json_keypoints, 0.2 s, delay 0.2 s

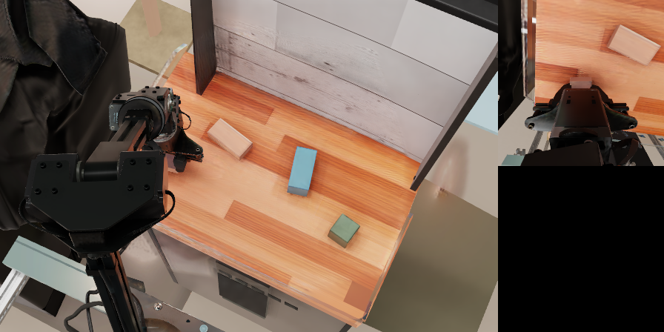R 256 117 33, 1 0 -100, 15 -99 0, 29. Camera -17 -130 887, 33 16 -93, 42 -91 0
{"arm": {"points": [254.7, 116.8, 153.1, 252.0, 141.2, 33.1, 259.6, 93.0, 33.1]}}

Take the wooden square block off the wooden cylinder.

{"arm": {"points": [255.1, 116.0, 148.4, 253.5, 134.6, 28.4, 258.9, 97.9, 28.4]}}
